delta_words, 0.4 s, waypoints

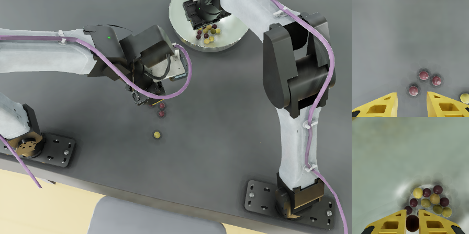R 65 790 563, -14 93 34, 92 0 38, 7. L -44 785 361, 32 94 13, 36 0 -93, 24. Camera 858, 0 94 35, 100 0 0

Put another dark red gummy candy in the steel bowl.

R right 1 down 19 away 8 tipnear 3 cw 2 tipright 1 close 5 L left 5 down 38 near 3 tipnear 2 tipleft 4 open 1
